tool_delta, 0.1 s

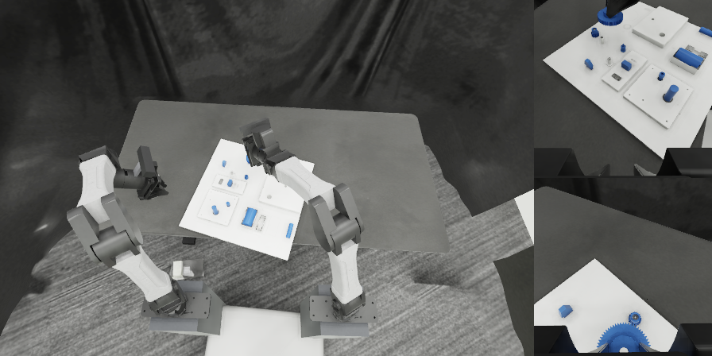R -34 871 576, -37 61 70, 89 1 46, 30. L -326 855 432, 71 65 28, 37 -1 -93, 26. Camera 961, 1 87 49, 100 -1 0

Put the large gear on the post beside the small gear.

R510494510485495512470 L500500500500500500499
